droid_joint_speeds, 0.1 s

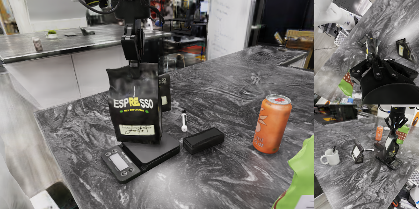R joints -10 -36 5 -132 1 93 48, 342 -20 238, -6 -3 -100, 81 58 -6, 12. Camera 36 -367 388, 65 60 -47, 66 -75 -3

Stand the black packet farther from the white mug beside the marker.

[0.00, 0.00, -0.01, -0.01, 0.00, 0.01, -0.01, 0.99]
